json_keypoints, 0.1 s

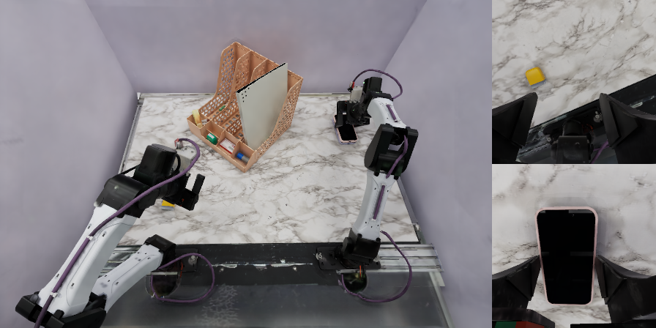R 551 -410 35, 49 5 -87, 5 -100 -3, 75. L 169 227 194, 50 -24 -83, -44 -90 0, 85. Camera -110 44 851, 49 -1 -87, -1 -100 0
{"right": {"points": [491.6, -415.7, 139.6, 548.7, -362.2, 36.8, 552.9, -457.1, 33.8]}, "left": {"points": [108.4, 255.9, 293.3, 145.9, 179.8, 193.6, 191.5, 273.9, 193.8]}}

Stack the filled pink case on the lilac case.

{"right": {"points": [491.7, -415.7, 139.6, 549.5, -382.7, 36.2, 552.1, -436.6, 34.5]}, "left": {"points": [108.5, 255.8, 293.3, 145.6, 179.5, 193.5, 191.4, 273.8, 193.6]}}
